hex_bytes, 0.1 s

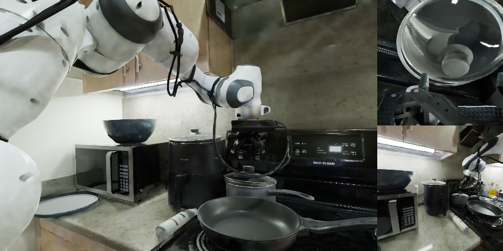R 221 135 790, 6 95 31, -98 -1 20, 87. Camera 318, 0 0 100, 100 3 0

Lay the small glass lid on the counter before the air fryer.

80A7F882C80E7FD7F7000
